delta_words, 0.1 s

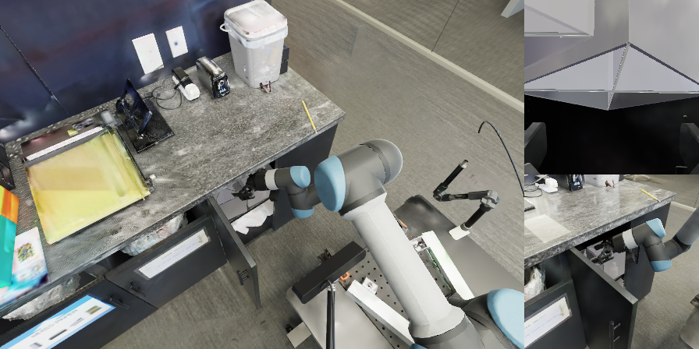R -110 985 615, -85 49 20, -23 0 -97, 85. Camera 812, -1 83 56, 100 1 0

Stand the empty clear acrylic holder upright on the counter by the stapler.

R left 8 down 4 away 4 tipaway 1 ccw 1 tipleft 1
